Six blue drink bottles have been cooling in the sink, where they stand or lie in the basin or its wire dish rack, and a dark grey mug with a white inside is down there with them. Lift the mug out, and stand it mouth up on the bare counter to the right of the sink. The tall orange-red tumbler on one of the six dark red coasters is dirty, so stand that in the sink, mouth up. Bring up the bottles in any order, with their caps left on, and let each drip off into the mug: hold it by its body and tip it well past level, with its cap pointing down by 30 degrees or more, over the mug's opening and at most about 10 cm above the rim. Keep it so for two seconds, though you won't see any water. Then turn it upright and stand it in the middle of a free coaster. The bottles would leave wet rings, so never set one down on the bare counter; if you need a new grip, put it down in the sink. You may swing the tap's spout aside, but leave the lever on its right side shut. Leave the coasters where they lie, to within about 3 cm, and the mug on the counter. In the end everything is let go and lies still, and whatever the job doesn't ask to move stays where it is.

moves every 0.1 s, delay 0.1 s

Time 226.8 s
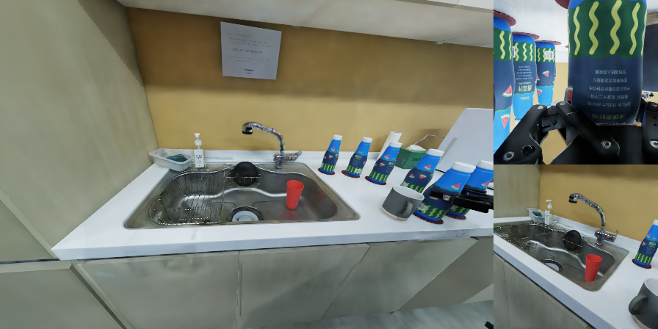C525 R674568357445521581417498444067e639465266

R502513501
R502513501
R502513501
R500500500
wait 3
R500500500500500500520
R500500500500500500520
R500500500500500500520
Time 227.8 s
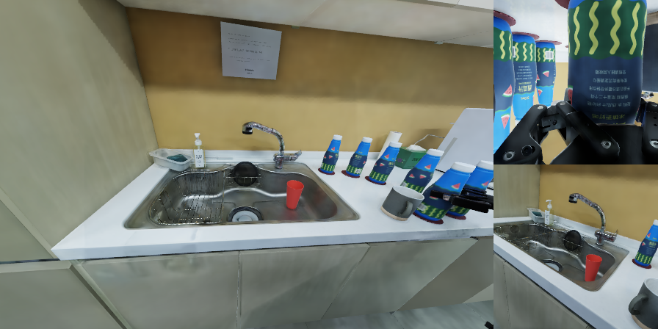C525 R674568357445521581417498444071e640465266

R500500500500500500513
R508497488
R516494476
R522491467
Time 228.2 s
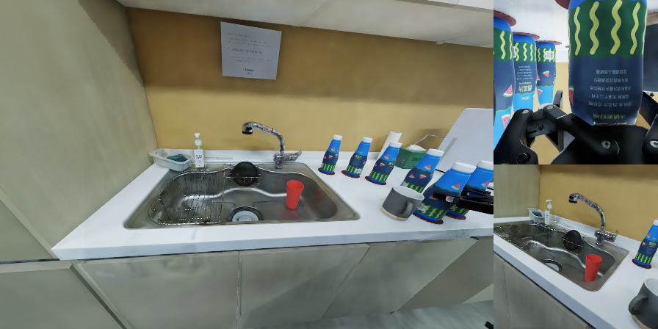C525 R675568357445521581417498444087e640465266

R525488459
R525486460
R522486464
R517487471
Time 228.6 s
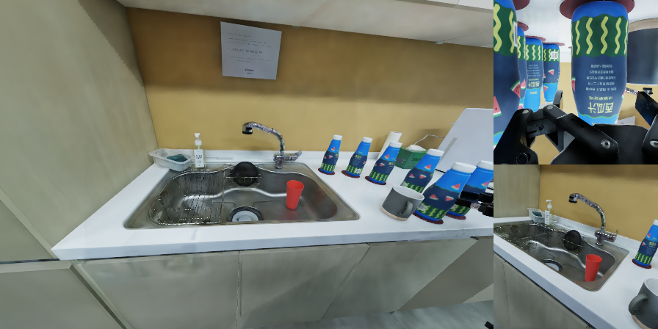C525 R683566345446521582416498446087e642465263

R510489481
R507490484
R506491486
R506491485
